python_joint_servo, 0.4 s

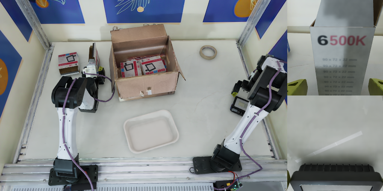R joints -35 125 94 -69 0 -2, 301 -522 23, -15 10 -98, -54 -84 0, 93. L joints -10 139 55 80 -10 -2, 543 242 43, 100 1 -7, 1 -100 2, 59. Camera -175 18 942, 51 -3 -86, -7 -100 -1
right.servo_j([-0.614, 2.182, 1.644, -1.204, 0.008, -0.036])
right.gripper.move(0.093)
left.servo_j([-0.174, 2.429, 0.962, 1.401, -0.178, -0.032])
left.gripper.move(0.059)

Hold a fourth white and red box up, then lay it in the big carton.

right.servo_j([-0.610, 2.182, 1.622, -1.211, 0.012, -0.031])
left.servo_j([-0.171, 2.465, 1.013, 1.417, -0.178, -0.007])
left.gripper.move(0.058)
